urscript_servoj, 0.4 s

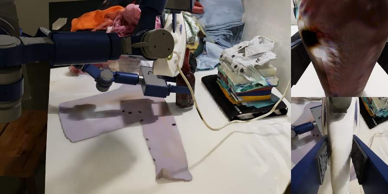R joints -9 91 65 -65 44 114 -8, 531 -89 393, 28 31 -91, 73 -68 -1, 26. L joints 35 95 9 -37 44 34 -126, 681 28 92, 93 -31 -21, -32 -95 0, 70. Camera -62 -1105 842, 39 77 -51, 89 -45 0
servoj([-0.1642, 1.5895, 1.1388, -1.1377, 0.7663, 1.9890, -0.1396]) # right
rq_move(178) # right
servoj([0.6061, 1.6585, 0.1503, -0.6467, 0.7619, 0.5957, -2.2007]) # left
rq_move(46) # left

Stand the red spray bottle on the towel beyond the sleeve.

rq_move(255) # right
servoj([0.6122, 1.6723, 0.1701, -0.6072, 0.7879, 0.5878, -2.2479]) # left
rq_move(79) # left
